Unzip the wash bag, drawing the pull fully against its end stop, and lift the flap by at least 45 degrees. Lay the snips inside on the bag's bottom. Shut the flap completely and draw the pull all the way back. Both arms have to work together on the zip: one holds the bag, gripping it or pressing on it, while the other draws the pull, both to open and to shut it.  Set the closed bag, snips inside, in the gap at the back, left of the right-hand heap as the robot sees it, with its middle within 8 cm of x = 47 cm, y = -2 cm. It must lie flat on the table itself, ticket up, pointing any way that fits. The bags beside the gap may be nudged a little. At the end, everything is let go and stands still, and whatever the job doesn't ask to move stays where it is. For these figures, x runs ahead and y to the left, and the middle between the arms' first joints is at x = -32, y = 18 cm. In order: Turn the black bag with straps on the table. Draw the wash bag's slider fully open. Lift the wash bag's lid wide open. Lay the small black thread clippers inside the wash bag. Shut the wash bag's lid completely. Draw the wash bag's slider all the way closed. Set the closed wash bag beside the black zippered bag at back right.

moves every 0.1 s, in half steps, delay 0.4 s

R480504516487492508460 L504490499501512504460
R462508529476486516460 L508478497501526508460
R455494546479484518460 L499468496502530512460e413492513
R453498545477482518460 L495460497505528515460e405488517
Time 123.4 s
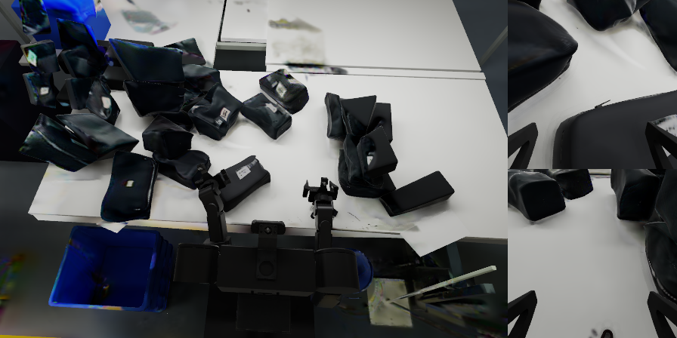C562 R572803393505538592600499495099e576813278 L456802401503563578590464526099e457814298

R450508541473482519472 L508464497505530517460
R450510541473482519489 L520468497504532511468
R449506545475482521500 L520476497506530511488
R449510543473484521500 L511480496506528513500
R448512542471484519500 L515488493502530512500e423476511
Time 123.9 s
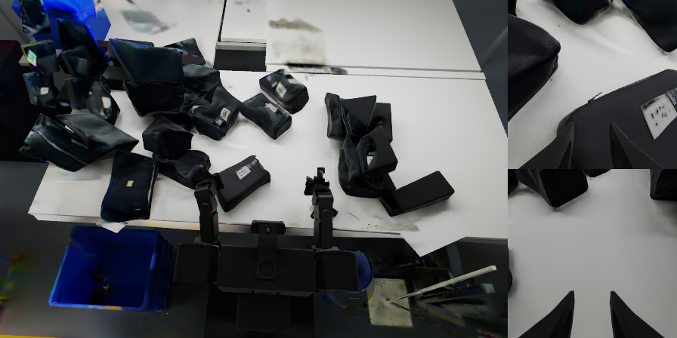C562 R562804400486556582599515507026e577812290 L458799399515565575595470506022e445813299

R446512542471482519500 L515492493502530514500e415472515
R449510543473482519500e511470577 L511494494505532517500
R448510542471482521500e519464576 L519496495502532512500
R456516538470480515500 L519502495502530512500
R470518540470484513500 L517508495500530512500e437466521
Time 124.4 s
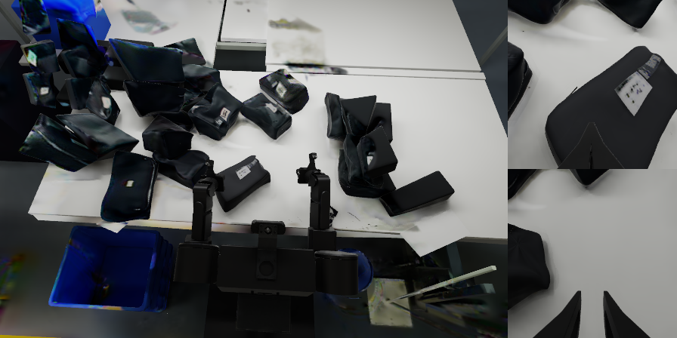C562 R550806409462569562592536516019e575809309 L464796397530565569595478479000e432810301

R464516541468486516500 L517514493498528513500e433462522
R458514540469484518500e519446574 L513512494501530516500
R446512538469482522500e520440578 L521510492500530512500
R464524539469482509500 L517512493500528514500
R498522525479494506500 L506508499499516508500e459468523
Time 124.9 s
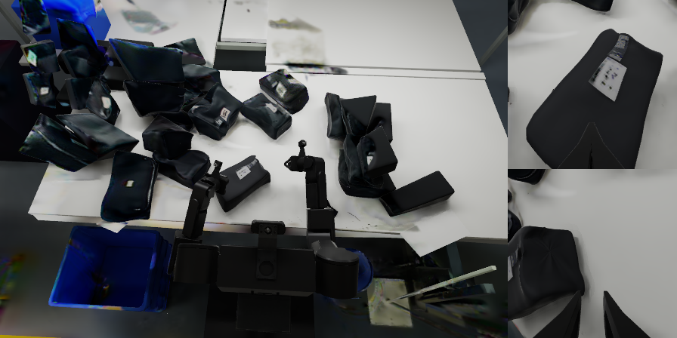C562 R537807418441572536580557519019e575800327 L470796394543567561587487453000e419804304

R487518520481494507500 L504508499497514507500e458464526
R476514516480488512500e510448547 L505510495498520511500
R470510524478490512500e508436557 L508508499500518510500
R495510519489494498500 L502506502499508506500
R500512512488498502500 L498506500499508504500e474474517
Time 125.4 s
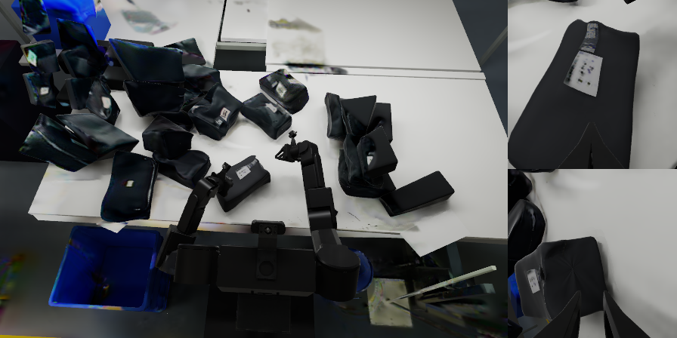C562 R526808426427567512568572516019e576788344 L475798392550569551575494434000e410798308

R491516506489496504500 L500506500499510506500e471470519
R490512510489496506500e497458531 L494508501499508508500
R480498512491494506500e494450536 L498504502499508504500
R492506512491494497500 L500508498497508505500
R492506510490496504500 L496504503499506506500
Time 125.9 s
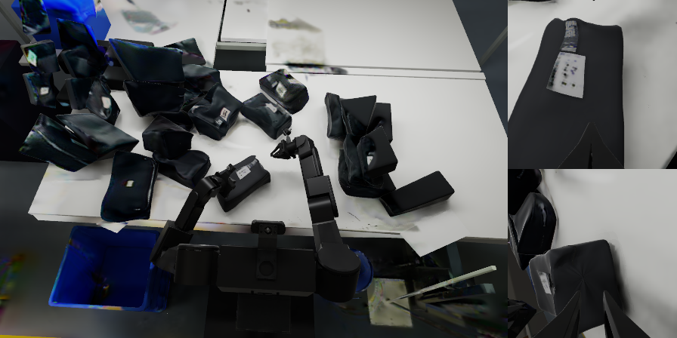C562 R521809430421561500561578511019e576778353 L479799390553571545567497425000e406794312

R485510505489496504500 L496504501499506506500e479474518
R486508502490498504500 L496504501499504504500e476472516
R492502501 L490504504
R500504498 L492502503
L494502503
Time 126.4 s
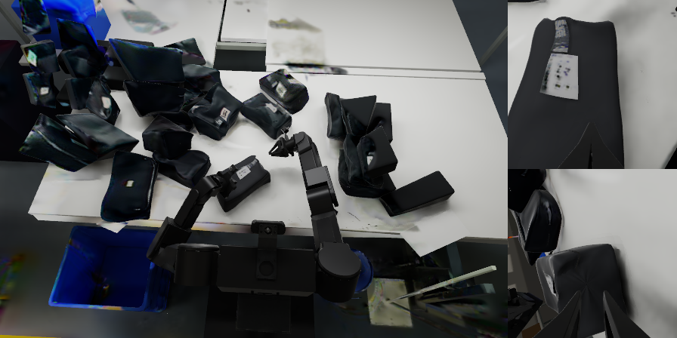C562 R518809432418557492556582509019e574768359 L480799389555573542561499421000e404792315

L492502503
L492502503
L492502503
L496502503
hold
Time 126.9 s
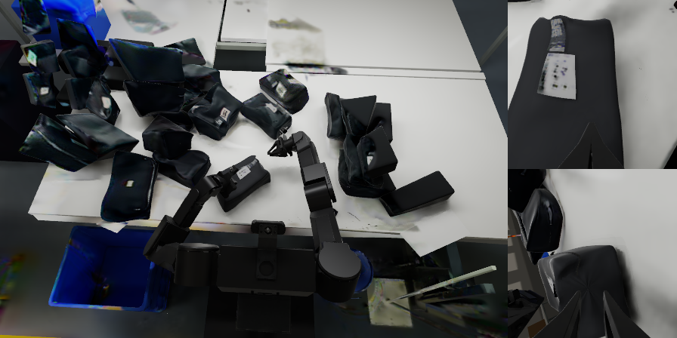C562 R517810433418556490556583507019e571765362 L480800389554573541560500420000e402789316

hold
hold
hold
L497528496
L495554493
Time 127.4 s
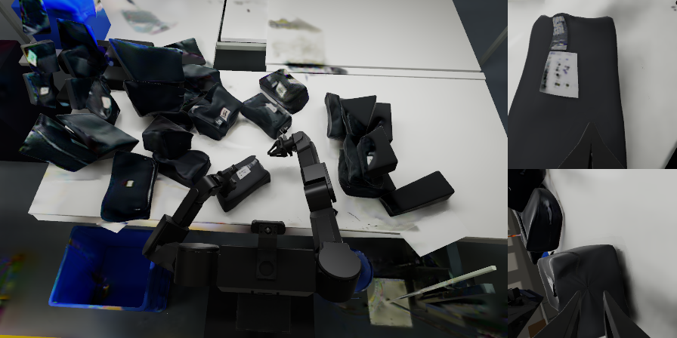C562 R517810433418556490556583507019e571765362 L479800390554574541560500420000e401789316

L487572486
L486576476492500503500
L484564480
L482566481494498503500
L478582477489496506500
Re505488505 L473590474487498506500
Re505488505 L491580463487498506500
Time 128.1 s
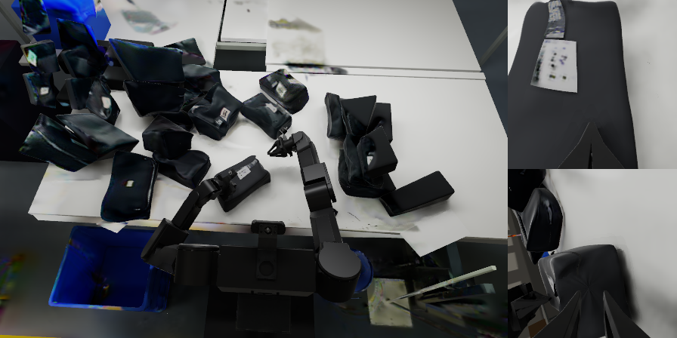C562 R517810433418556490556583507019e571765362 L479807390556571543559502420000e401789313

R514512500502498487500 L506578450481494509500
R507496505 L522576437479496510500
R505494505 L534576427479502510500
R482510499 L549574418479504506500
R458524493500498500500 L561576408476508504500
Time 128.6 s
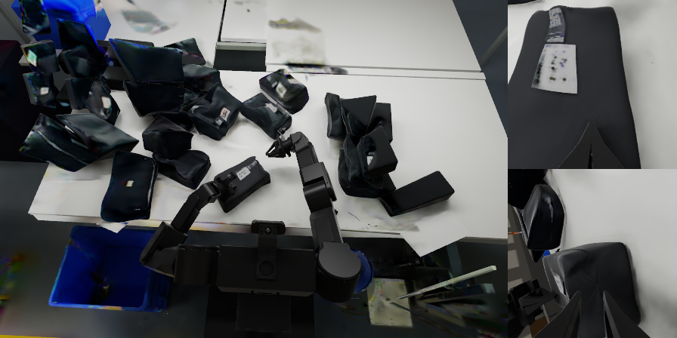C562 R515810432418556488555583507019e571764362 L479810390558567547559505420000e400790310

R450534482e465492508 L569576405476510502500
R443536477494498499500 L565576405476508504500
R500500500500500500500 L500500500500500500500
R500500500 L500500500500500500500
R498506500 L480510512501492508500
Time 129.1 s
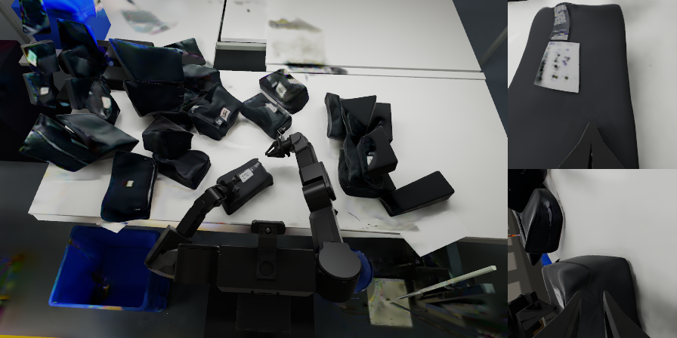C562 R513812432418556490555583509019e570763363 L483810387554568550563508423000e404793308

R493506497 L494510499
R495506495 L497508496
R497506496 L497506496
R495504497 L493518495492502501500
R495504495 L490530492484504503500
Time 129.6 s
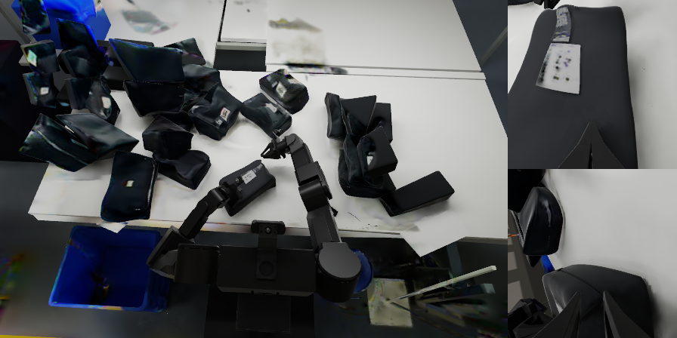C562 R509813432418556490555583509019e567763364 L486810386553568551563509423000e405795308

R497506496 L484542491481504505500
R495502497 L480552491479502506500
R500504498 L493550481483500507500
R500504498 L503548473486498511500
R500504498 L516548465487498508500
R502504498 L521546460487502506500
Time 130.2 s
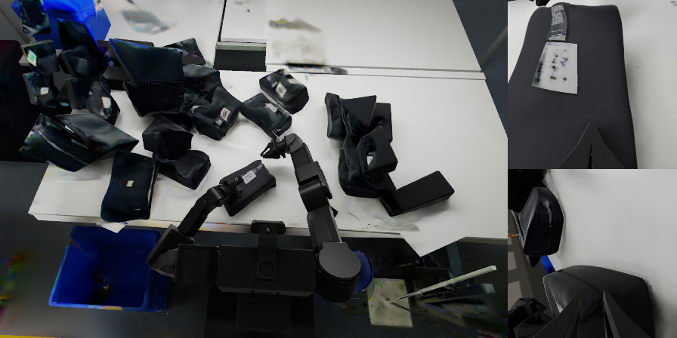C562 R509813432418556490555583509019e567762364 L486810385556569546560503420000e405794309

R502504498 L525548455487502504500
L525546455486504502500
L528546452484506501500
L530548450484506503500
L533548447486506500500
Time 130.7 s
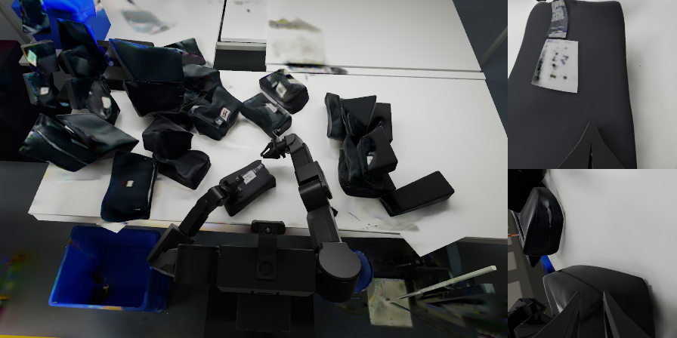C562 R509813432418556490555583509019e567762364 L486810385553571546562505422000e405794310

L535546447486506500500
L533548447484504501500
L530546450484506503500
L524546453486506502500
L521546456486506502500
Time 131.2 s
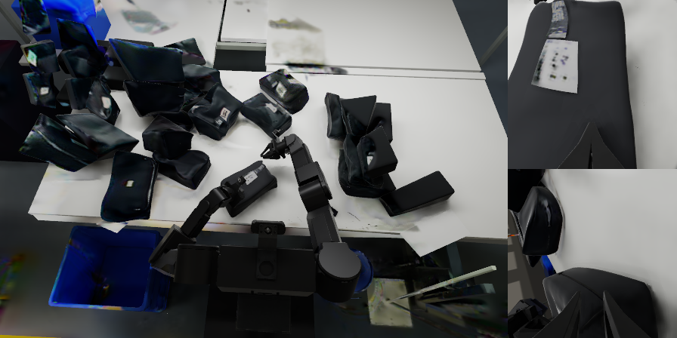C562 R509813432418556490555583508019e567763363 L488810384553571547563505422000e407795310

L519548458486506502500
L519546458486506500500
L519546458484506501500
L517548458484504503500
L515546461486504502500
